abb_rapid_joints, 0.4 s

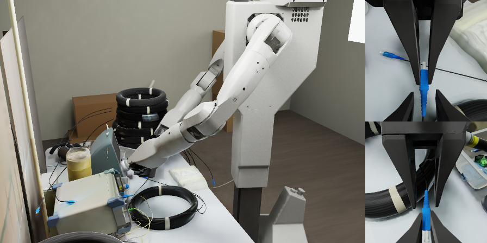R joints -27 -32 71 73 -28 0 22, 497 26 95, 26 79 -55, 95 -31 -1, 9. L joints 44 31 -86 -57 23 -20 54, 506 57 91, -23 -73 -64, -95 31 0, 24. Torso joints -100. Base. Camera 444 1633 935, -6 -94 -34, -100 6 0
T_ROB_R: MoveAbsJ [-27.0,-31.8,71.4,72.6,-28.4,0.2,22.4], vmax, fine, tool0;
T_ROB_R: g_MoveTo 9.2;
T_ROB_L: MoveAbsJ [44.1,31.0,-86.4,-56.6,23.5,-19.8,53.9], vmax, fine, tool0;
T_ROB_L: g_MoveTo 23.8;
Set_torso [-100.0];
Set_base [0.0,0.0,0.0];

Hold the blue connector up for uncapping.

T_ROB_R: g_MoveTo 0.0;
T_ROB_L: MoveAbsJ [44.1,31.0,-86.4,-56.4,23.4,-19.8,53.9], vmax, fine, tool0;
T_ROB_L: g_MoveTo 0.0;
